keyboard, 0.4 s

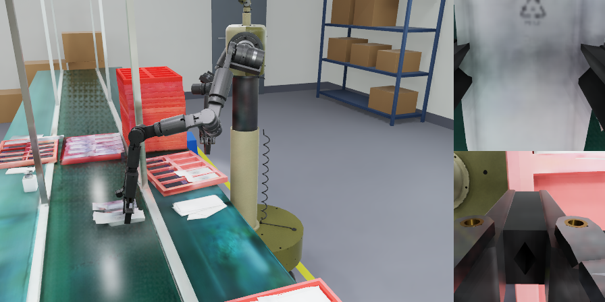R -107 755 2054, -3 96 -29, -89 -16 -43, 0. L -402 804 1426, -18 98 -7, -32 0 95, 58. Base. Camera 849, 0 34 94, 100 0 0

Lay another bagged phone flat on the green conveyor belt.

L> a5 f34 s2 j1 x10
